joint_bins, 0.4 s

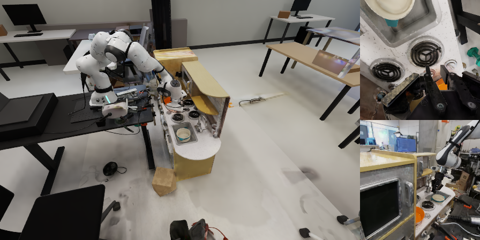R joints -49 49 26 -111 -2 152 -93, 559 -180 134, 6 30 -95, -91 41 7, 26. Camera 339 -1246 999, 17 72 -67, 97 -23 0

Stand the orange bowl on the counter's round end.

107 124 154 94 119 160 90 75
